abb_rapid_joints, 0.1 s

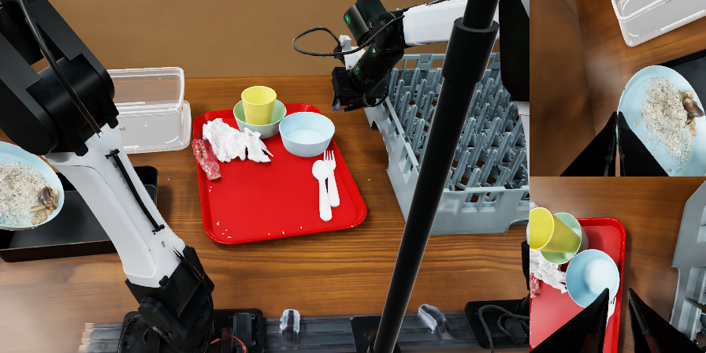R joints 24 119 93 -35 -3 15, 460 -29 105, 41 26 -88, 20 -96 -19, 27. L joints 66 108 95 -54 21 76, 249 627 181, 49 18 -85, -17 -94 -29, 4. Camera -335 164 626, 75 -3 -67, -4 -100 0
T_ROB_R: MoveAbsJ [23.8,118.7,93.2,-35.4,-2.8,15.1], vmax, fine, tool0;
T_ROB_R: g_MoveTo 26.7;
T_ROB_L: MoveAbsJ [65.5,108.4,95.2,-54.0,21.0,75.6], vmax, fine, tool0;
T_ROB_L: g_MoveTo 3.8;

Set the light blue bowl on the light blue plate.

T_ROB_R: MoveAbsJ [23.9,118.9,93.4,-35.4,-2.8,15.2], vmax, fine, tool0;
T_ROB_R: g_MoveTo 26.5;
T_ROB_L: MoveAbsJ [60.6,98.6,83.2,-45.1,8.3,74.1], vmax, fine, tool0;
T_ROB_L: g_MoveTo 0.0;
